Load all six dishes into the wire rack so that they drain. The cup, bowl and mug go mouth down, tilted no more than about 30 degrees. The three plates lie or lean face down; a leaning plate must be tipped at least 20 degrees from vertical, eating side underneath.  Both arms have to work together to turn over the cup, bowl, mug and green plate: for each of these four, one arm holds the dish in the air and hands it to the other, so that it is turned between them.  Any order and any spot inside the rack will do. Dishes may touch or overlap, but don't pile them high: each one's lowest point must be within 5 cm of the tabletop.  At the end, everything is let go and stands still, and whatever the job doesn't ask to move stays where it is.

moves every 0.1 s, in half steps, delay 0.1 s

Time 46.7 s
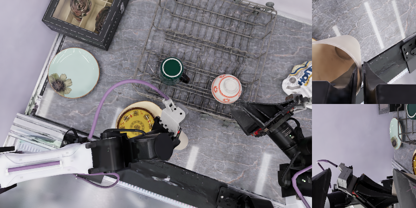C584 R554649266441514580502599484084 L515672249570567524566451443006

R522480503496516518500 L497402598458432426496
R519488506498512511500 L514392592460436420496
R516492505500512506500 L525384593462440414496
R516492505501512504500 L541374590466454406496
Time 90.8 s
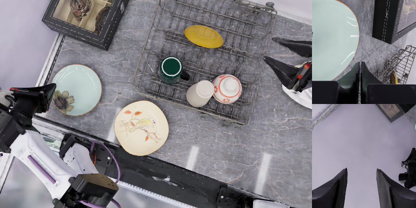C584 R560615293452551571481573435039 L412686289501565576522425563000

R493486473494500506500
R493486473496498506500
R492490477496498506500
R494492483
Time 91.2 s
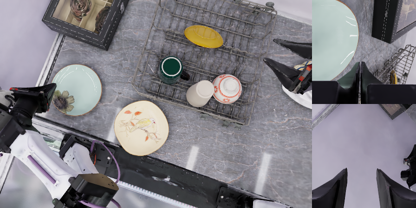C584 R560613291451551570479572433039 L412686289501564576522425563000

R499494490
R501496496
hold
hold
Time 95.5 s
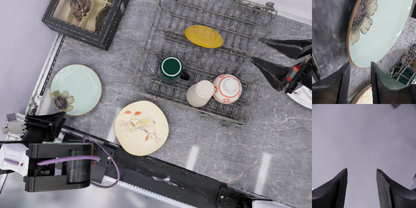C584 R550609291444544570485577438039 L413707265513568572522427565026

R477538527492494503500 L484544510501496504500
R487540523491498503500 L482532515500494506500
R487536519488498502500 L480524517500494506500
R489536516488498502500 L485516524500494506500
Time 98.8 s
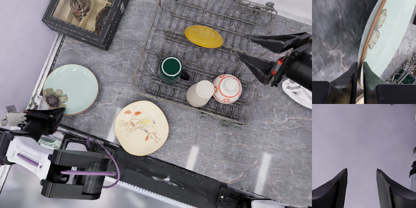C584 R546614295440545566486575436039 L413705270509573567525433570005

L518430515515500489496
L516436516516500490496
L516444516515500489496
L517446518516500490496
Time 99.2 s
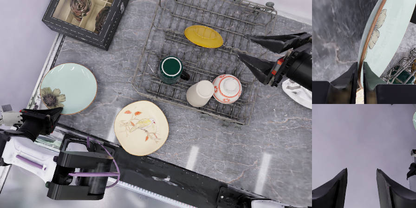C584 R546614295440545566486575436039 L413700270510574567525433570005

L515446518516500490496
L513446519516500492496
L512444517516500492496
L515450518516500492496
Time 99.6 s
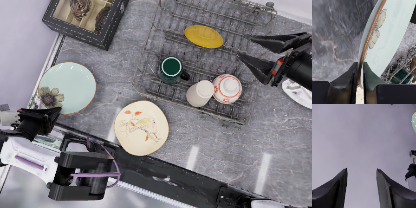C584 R546614295440545566486575436039 L412697270509574567525433570005

L517456518516500492496
L517462518516500490496
L516464516516498490496
L516464516518498490496
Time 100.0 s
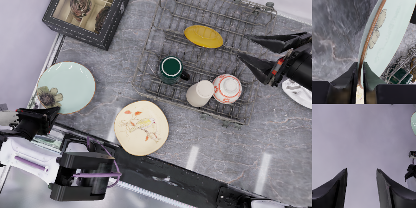C584 R546614295440545566486576436039 L412696270509574567526433570005

L517464518518500490496
L515466518516500490496
L511468520516500492496
L510474518517500494496
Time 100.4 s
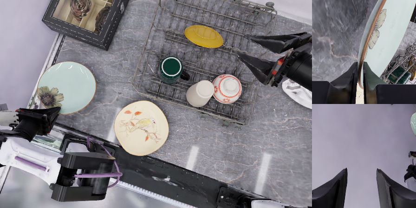C584 R546614294440545566486575436039 L413694270510574567525433570005

L510480518515500495496
L507486515513500494496
L504490511509500495496
L502496506505500496496
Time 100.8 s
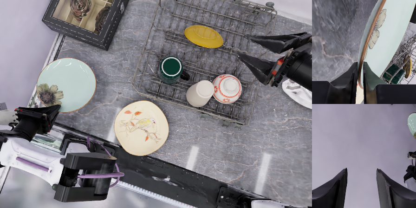C584 R546614294440545566486575436039 L414692272511570571524429566005

hold
hold
hold
hold
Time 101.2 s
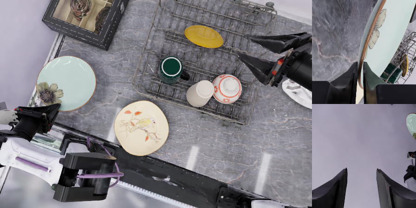C584 R546614294440545566486575436039 L414691273512568572523427565005

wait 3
L500500500496502506496
L503498501494504513496
L509488508491512529496
L515478512488520544496
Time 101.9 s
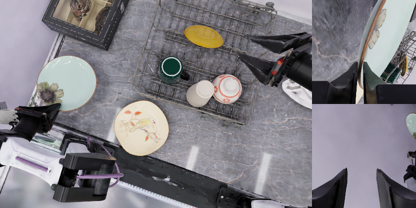C584 R546614294440545566486575436039 L415690273513568572524427565005

L520460516487530561496
L515446520491532573496
L510432524497534579496
L503424527502534582496
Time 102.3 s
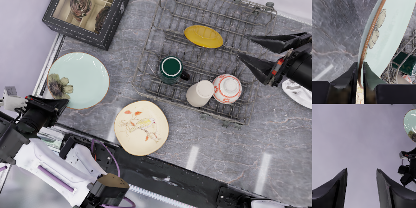C584 R546614294440545566486575436039 L424683277513572569554437556005

L491418535509534583496
L481410544514534584496
L474410555518532585496
L470406567525534587496
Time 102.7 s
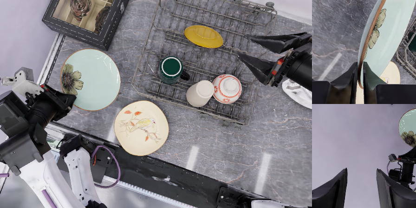C584 R546614294440545566486575436039 L434671280513573568584456531005

L473404581531532587496
L476400591540532586496
L489388599552530584496
L501376603563530580496
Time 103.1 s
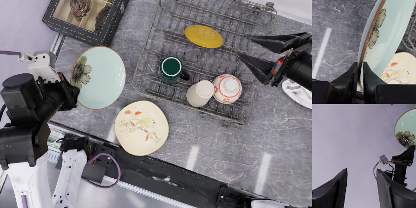C584 R546614294440545566486575436039 L440663285514574566598481500005

L523366600570528576496
L543352597576528569496
L569346593577526565496
L589344588576522561496
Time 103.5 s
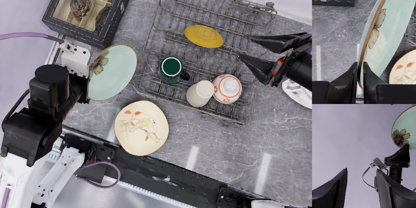C584 R546614294440545566486575436039 L453654291518569570593511465005

L605346581574518555496
L616348575570514552496
L622354567569512547496
L626358561567512543496
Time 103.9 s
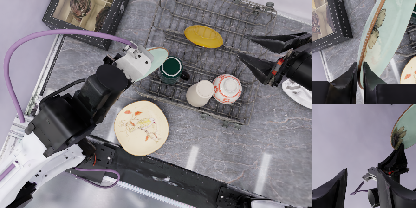C584 R546614294440545566486575436039 L478643295526563573569541441005

L627364550565512535496
L629368543561514530496
L614374537558510521496
L598378534556506515496
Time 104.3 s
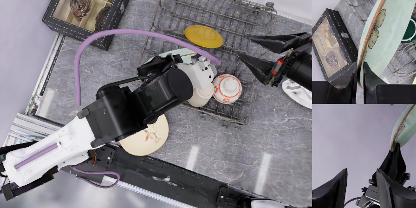C584 R546614294440545566486575436039 L506635297533558574543560433005

L558392533549496509496
L531398534547490501496
L495408535541480497496
L474416536538476494496
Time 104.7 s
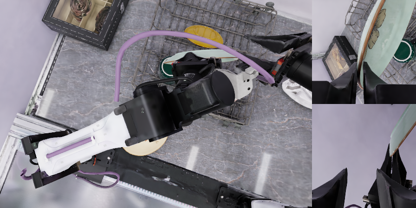C584 R546614294440545566486575436039 L523630296541555573529568432005

L467418534537472492496
L467422534537472490496
L467422534535472490496
L467422534534472488496
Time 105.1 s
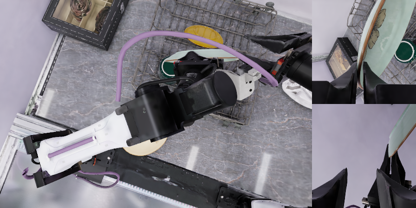C584 R546614294440545566486575436039 L523629296541555573527569433005

L469424534533472487496
L470430531532472487496
L472436529527472487496
L470444525523474488496
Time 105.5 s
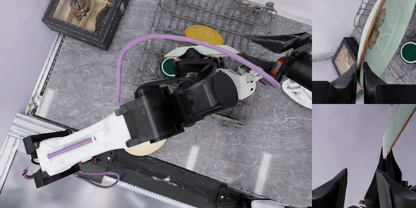C584 R546614294440545566486575436039 L523626298539551577528573438005

L472454522520478489496
L474466517515480493496
L475478513509484497496
L479490507506488500496
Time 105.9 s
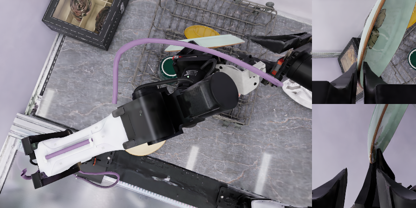C584 R546614294440545566486575436039 L522621300537543583536575445005

L485498505503492501496
L492502503
L496504499
L500508500
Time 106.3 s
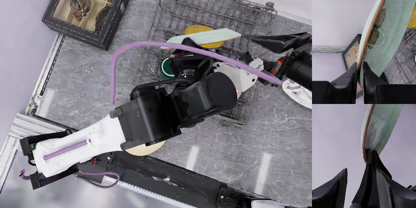C584 R546614294440545566486575436039 L519619301533540585538577449005

L502508499
L502508499
L502508499
L502508499
L502508499
L502508499
L502508499
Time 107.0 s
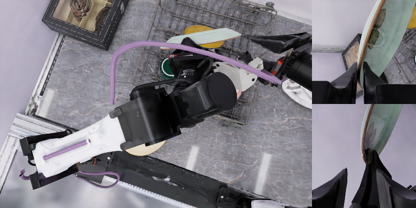C584 R546614294440545566486575436039 L519619301533540585539577449005

R496502506499502498500 L502508499
R493504511499504498500 L502508499
R484508520 L502508499
R475518527497506499500 L502508499
R468524536496506499500 L501508497
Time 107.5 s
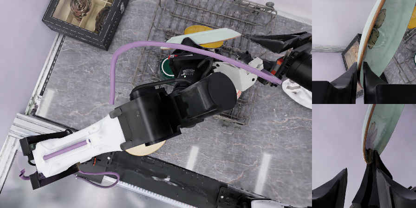C584 R545614294441545567487576436039 L519619301533540585539577449005

R468528543496506499500 L501506497
R477532546496506499500 L502506499
R482536548496506499500
R484534548496506501500
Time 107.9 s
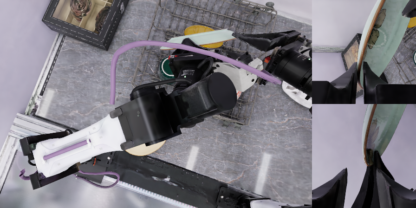C584 R540615296441546567487576436039 L519619300534541585538577448005

R485532543
R486530539
R488536540
R488542540494502500500
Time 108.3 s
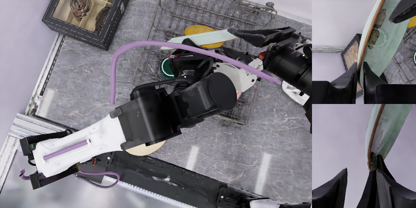C584 R538615298442545568486577437039 L520620300534541585538577448005

R488544540491502499500
R488544538491502499500
R489538535494502500500
R493530528
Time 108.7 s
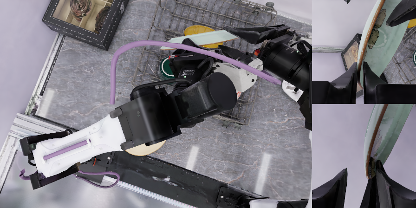C584 R537617300442546567486576436039 L520620300534541585538577448005

R496524525
R496524525
R498526524
R497528522
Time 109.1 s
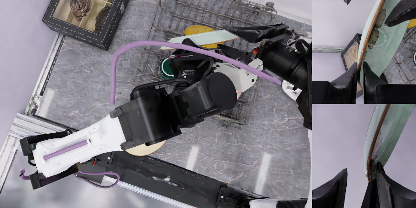C584 R536617301442546567486576436039 L520620300534541585538577448005

R497526522
R497526516496502499461
R497522510496502499461
R499514504496500499473
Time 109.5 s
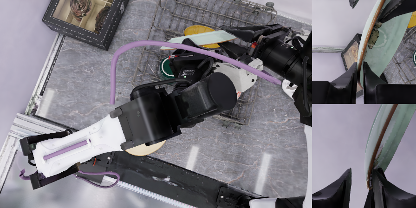C584 R536620303441546567486575436016 L519619301533541585538577448005

R505500503 L503502497
R505500503499502498495 L503502497
R505498503500502500495 L503502497
L503502497
R503498503 L503500497
R501500502 L504502499
L503500497
L504500499
hold
L504502499
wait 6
L504500499500502500532
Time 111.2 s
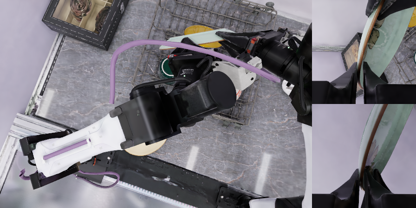C584 R535621303441547566486575435006 L519620301533541585539577449005

L504500499500502500532
L501502497501502502528
R494472487508494504495 L491508503497500505500
R490452478515492506495 L487512504496498508500
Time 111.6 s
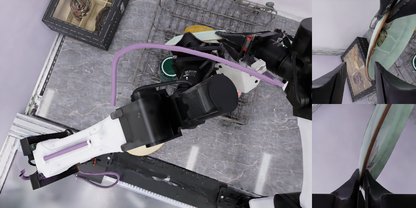C584 R537627306446553566485570431005 L521618300536538585540576449036

R489448479515490506495 L487512504496498508500
R489450479515490506495 L488512502496498508500
R491450480515492506495 L483510493496496508500
R494454483514494504495 L478506486496496508500
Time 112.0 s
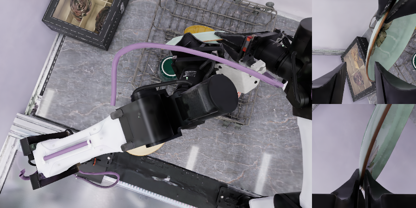C584 R536627306445553565486570430005 L521619300535540585538576448036

R496460487513496502495 L474498467495496504500
R498474494509498501495 L471486451493496498500
R501492502 L454486433484498491500
R503506508 L436486424477498482500
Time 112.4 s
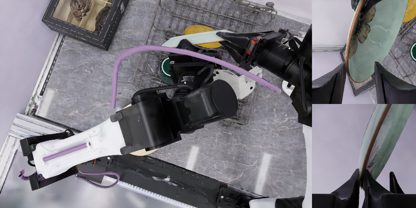C584 R535620303442547566486574435005 L519621296534544583534576445036

R517516526502512493495 L410522427460500476500
R529520541506520487495 L395554432447502474500
R553532562512536479495 L396602442430502473500
R574548581514548472495 L407630455419502473500
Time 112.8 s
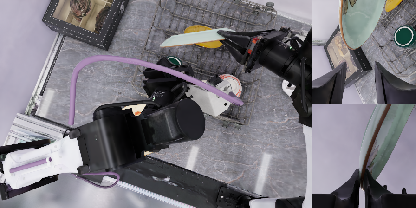C584 R536619304444546569485576437005 L505622286540553575541563434037

R597570598516560465495 L426654464409500469494
R616586606514570459495 L445666464405502469494
R630588610517576456495 L459664459404504461492
R636580610523580454495 L468654460408502453500
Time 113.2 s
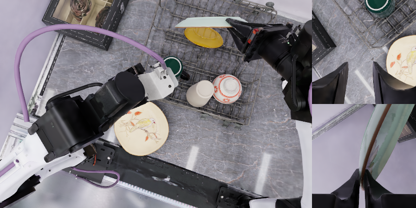C584 R545628315466547581483582445005 L486645284542575551551528418031

R634580609525578456495 L471646459412502447500
R629586606526576458495 L474638460417500442500
R613600597521568463495 L475638464422498438500
R600618589516560467495 L471642470425492435500
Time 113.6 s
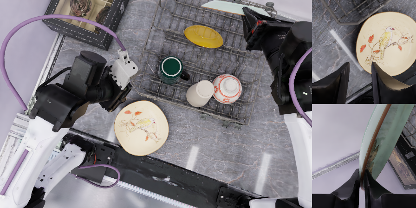C584 R559636327500540591484590460005 L473673280552583520562480424028

R577634567506546475495 L473628471430488437500
R560636547501536478495 L476616474437484439500
R545618527499526484495 L490580478455488448500
R535600516500520487495 L498552482469490458500
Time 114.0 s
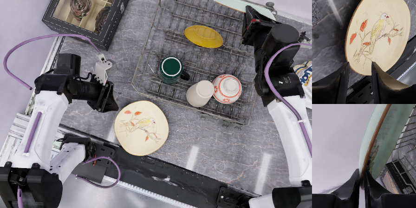C584 R566653335518537591486593465005 L464697275569572498562439450028

R531576511499518490495 L508518491487496468500
R529564509499516490495 L511500496496500476500
R529556509497516491495 L513492496498500482500
R528554507497516491495 L513492496495500485500
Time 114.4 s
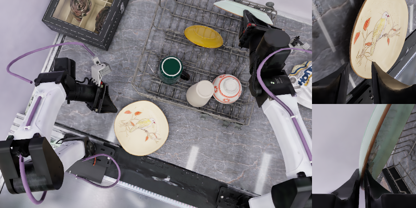C584 R567658336520535591486593467005 L463702274576565495557430456028

R527558506492514490495 L513492494494498487500
R527560504492514490495 L513494494494498487500
R527562504490514491495 L510494492492498490500
R524562502490514491495 L506496494493498492500
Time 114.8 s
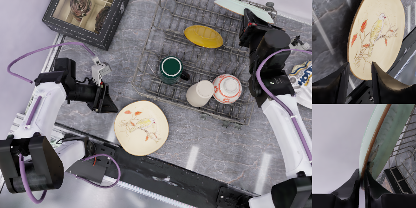C584 R567657336521533592486594469005 L464702274578562495554428456028

R524558502490514491495 L503496495496500495500
R519542500491510492495 L501496496
R515514499496508495495 L500498494
R508490499 L500498494
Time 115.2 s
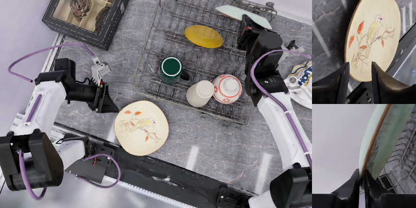C584 R569667337526538589488593464005 L464701274580559495552426457028

R502480499 L501500496
R500482500
R498482501
R498482501
